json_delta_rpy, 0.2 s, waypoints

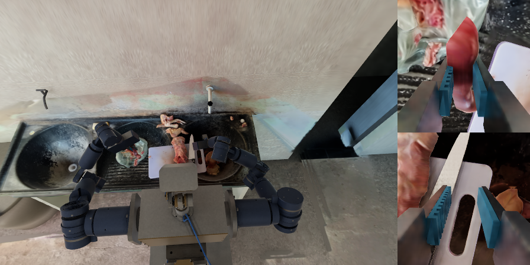R 455 -97 79, 41 32 -86, 27 -94 -22, 24. L 458 298 64, 13 -26 -96, 31 -91 28, 15. Camera -185 -44 1234, 53 -3 -85, -6 -100 0

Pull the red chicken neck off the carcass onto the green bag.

{"right": {"position": {"x": -10.2, "y": 44.9, "z": 10.0}, "rotation": {"roll": -4.1, "pitch": -1.6, "yaw": -3.4}, "grip": 0.52}, "left": {"position": {"x": 33.4, "y": 30.3, "z": -12.6}, "rotation": {"roll": 2.7, "pitch": -0.3, "yaw": -0.6}, "grip": 0.00}}
